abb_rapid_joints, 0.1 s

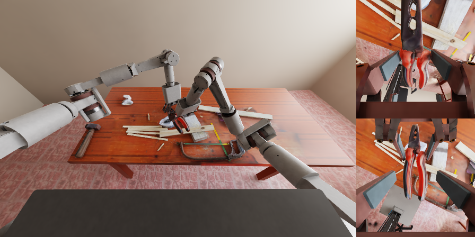R joints 156 -98 -124 -93 33 125 28, 518 -10 290, 36 18 -91, 45 -89 0, 77. L joints -160 -96 163 -64 -76 97 -94, 569 15 244, -20 -10 -98, 45 -89 0, 62. Torso joints 644. Base. Camera 113 -1 768, 64 0 -77, 0 -100 0
T_ROB_R: MoveAbsJ [156.1,-98.4,-123.8,-93.3,33.0,124.9,28.5], vmax, fine, tool0;
T_ROB_R: g_MoveTo 77.1;
T_ROB_L: MoveAbsJ [-159.9,-96.2,163.4,-64.4,-76.5,96.5,-94.3], vmax, fine, tool0;
T_ROB_L: g_MoveTo 61.7;
Set_torso [644.1];
Set_base [0.0,0.0,0.0];

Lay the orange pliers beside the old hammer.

T_ROB_R: g_MoveTo 78.2;
T_ROB_L: MoveAbsJ [-159.6,-96.2,162.6,-64.5,-75.7,96.7,-93.7], vmax, fine, tool0;
T_ROB_L: g_MoveTo 20.3;
